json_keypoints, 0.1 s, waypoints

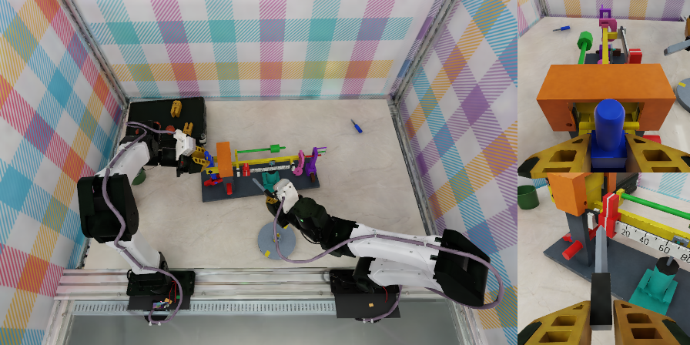R 212 -32 158, 69 61 -38, 66 -75 1, 13. L 337 169 178, 13 -94 -33, -99 -13 -1, 20. Camera -163 1 960, 50 1 -87, -1 -100 -1
{"right": {"points": [129.1, -105.4, 203.5, 201.6, -19.6, 158.2, 223.2, -43.9, 158.5]}, "left": {"points": [321.4, 281.5, 217.1, 316.9, 166.5, 177.5, 356.4, 171.8, 177.7]}}

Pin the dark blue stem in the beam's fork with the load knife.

{"right": {"points": [128.2, -103.7, 203.7, 205.8, -23.7, 158.0, 218.9, -38.9, 158.1]}, "left": {"points": [321.7, 281.5, 212.5, 327.4, 168.4, 171.6, 347.2, 171.2, 171.7]}}
